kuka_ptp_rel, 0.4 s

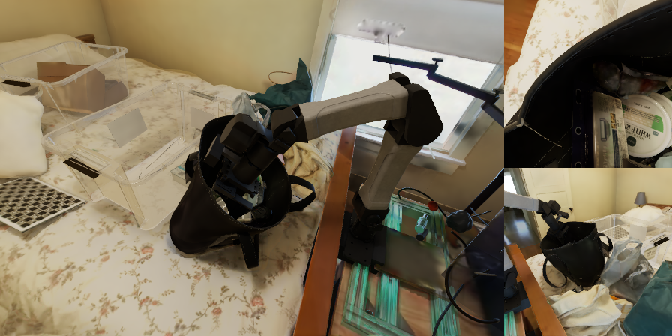R joints 27 92 72 -39 -1 8, 324 178 205, 46 26 -85, 35 -93 -9, 74. Camera 132 553 677, 31 -71 -63, -90 -44 6

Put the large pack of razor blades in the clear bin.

PTP_REL {A1 -0.03, A2 0.23, A3 0.48, A4 -0.46, A5 -0.02, A6 0.09}
